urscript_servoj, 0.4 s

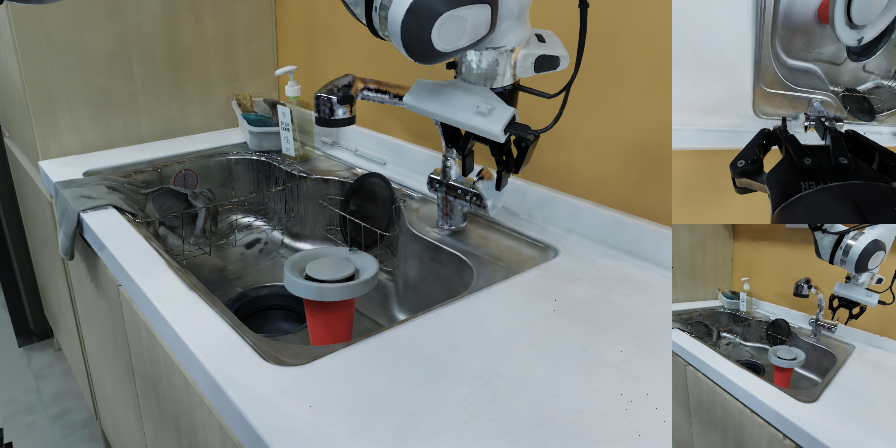R joints -4 46 -2 -67 18 130 -24, 833 -37 394, 32 19 -93, -16 98 14, 52. Camera 183 -538 663, 56 73 -40, 79 -61 0
servoj([-0.0761, 0.8054, -0.0286, -1.1682, 0.3081, 2.2708, -0.4108])
rq_move(103)

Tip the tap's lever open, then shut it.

servoj([-0.0659, 0.8262, -0.0334, -1.1697, 0.3182, 2.3010, -0.3892])
rq_move(102)
